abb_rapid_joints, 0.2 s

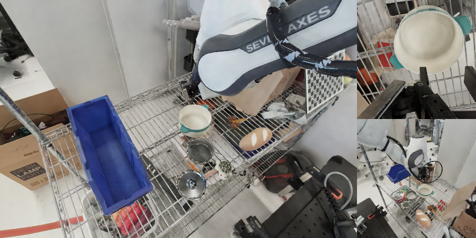R joints 11 34 -4 -102 -3 147 19, 708 79 169, 20 -4 -98, 17 99 0, 46. Camera 369 369 583, 54 -35 -76, -52 -85 2
MoveAbsJ [11.1,33.9,-4.3,-102.1,-3.0,146.6,19.5], vmax, fine, tool0;
g_MoveTo 46.0;

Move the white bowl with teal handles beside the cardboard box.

MoveAbsJ [12.6,37.6,-4.8,-98.8,-3.2,146.8,22.9], vmax, fine, tool0;
g_MoveTo 45.7;
